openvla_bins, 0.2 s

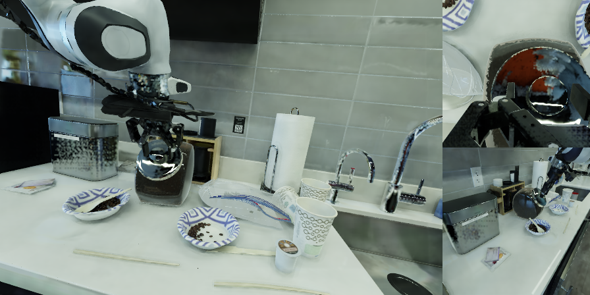R -175 20 492, -9 86 50, -99 -12 3, 66. Camera 301, 11 -98 -18

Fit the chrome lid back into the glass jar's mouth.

128 127 127 128 128 128 191
